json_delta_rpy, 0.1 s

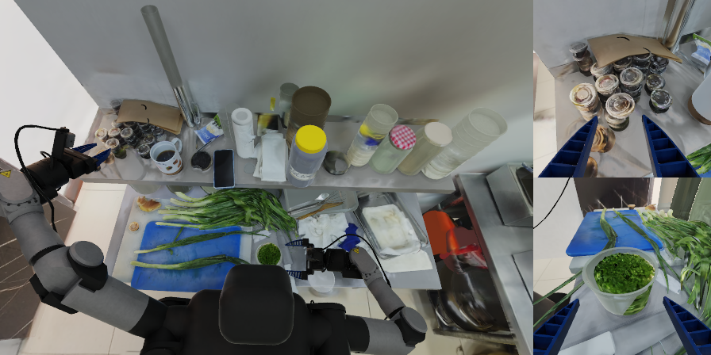R 244 -138 80, 8 95 -31, 100 -9 -1, 101. L 517 519 462, 81 -30 -50, -34 -94 1, 54. Camera 43 -39 1222, 45 0 -89, 2 -100 1

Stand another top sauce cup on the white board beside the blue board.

{"right": {"grip": 1.00}, "left": {"position": {"x": 4.4, "y": -1.8, "z": -3.3}, "grip": 0.54}}
